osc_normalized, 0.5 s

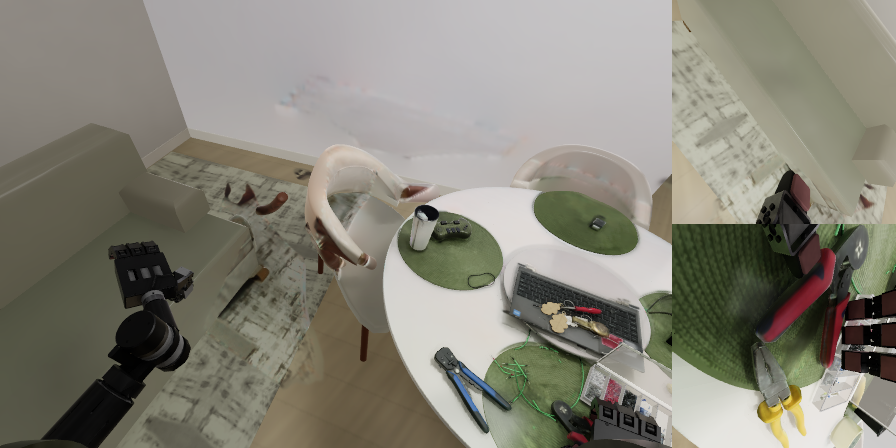R 274 -590 19, 83 21 -52, 22 -97 -3, 75, tips -31 89 162, -7 171 195, -13 193 169, -14 210 139. L 607 485 139, 74 -19 -64, -19 -98 8, 122, tips -34 -91 164, 69 -223 214, 66 -250 188, 62 -267 155. Base. Camera 109 0 899, 71 0 -71, 0 -100 1

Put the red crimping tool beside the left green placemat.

[-0.003, -0.017, -0.013, 0.083, -0.214, -0.035, 0.25, -0.006, 0.002, -0.009, -0.042, -0.101, -0.091, -0.122, -0.213, -0.176, -0.117, -0.213, -0.163, 0.000, 0.000, 0.000, 0.000, 0.000, 0.000, -1.00, 0.000, 0.000, 0.000, 0.000, 0.000, 0.000, 0.000, 0.000, 0.000, 0.000, 0.000, 0.000, 0.000, 0.000, 0.000]
